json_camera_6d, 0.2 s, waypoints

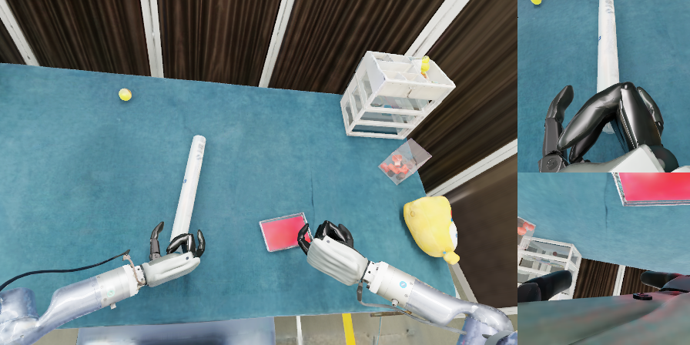R 143 119 659, 7 -36 93, -100 -4 6, 63, tips -8 90 122, -20 141 139, -23 80 86, -37 79 74, -49 78 59. L -175 127 679, -18 -43 88, 91 26 32, 75, tips 29 81 126, 43 143 136, 40 80 83, 47 80 63, 64 78 55. Camera 753, 19 -47 -86
{"right": {"position": [0.143, 0.119, 0.659], "rotation": [-0.013, 0.931, 0.364, -0.997, -0.039, 0.064], "gripper": 0.063, "thumb": [-0.008, 0.090, 0.122], "index": [-0.020, 0.141, 0.139], "middle": [-0.023, 0.080, 0.086], "ring": [-0.037, 0.079, 0.074], "little": [-0.049, 0.078, 0.059]}, "left": {"position": [-0.175, 0.127, 0.679], "rotation": [0.368, -0.862, -0.349, 0.912, 0.262, 0.316], "gripper": 0.075, "thumb": [0.029, 0.081, 0.126], "index": [0.043, 0.143, 0.136], "middle": [0.040, 0.080, 0.083], "ring": [0.047, 0.080, 0.063], "little": [0.064, 0.078, 0.055]}}

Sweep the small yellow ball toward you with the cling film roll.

{"right": {"position": [0.152, 0.118, 0.658], "rotation": [-0.008, 0.931, 0.365, -0.998, -0.033, 0.062], "gripper": 0.069, "thumb": [-0.008, 0.091, 0.121], "index": [-0.020, 0.140, 0.139], "middle": [-0.023, 0.080, 0.086], "ring": [-0.037, 0.079, 0.074], "little": [-0.049, 0.078, 0.059]}, "left": {"position": [-0.174, 0.127, 0.679], "rotation": [0.366, -0.863, -0.349, 0.913, 0.260, 0.314], "gripper": 0.072, "thumb": [0.029, 0.080, 0.127], "index": [0.043, 0.143, 0.136], "middle": [0.040, 0.080, 0.083], "ring": [0.047, 0.080, 0.063], "little": [0.064, 0.078, 0.055]}}
